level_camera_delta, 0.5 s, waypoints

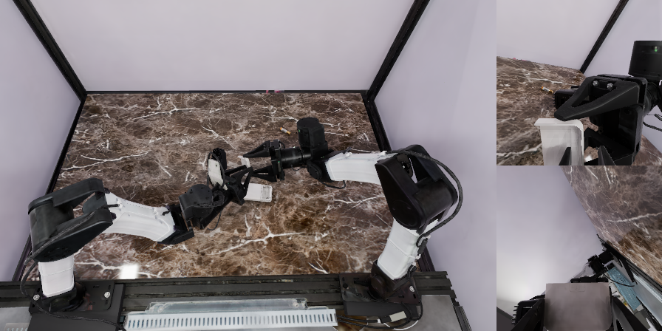R 21 682 424, -98 20 -8, 21 84 -50, 54. L 11 672 399, 63 6 77, 69 -50 -53, 23. Camera 838, 2 85 53, 100 -2 0

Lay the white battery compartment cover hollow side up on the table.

R500501500500500500486 L501501502500501501496
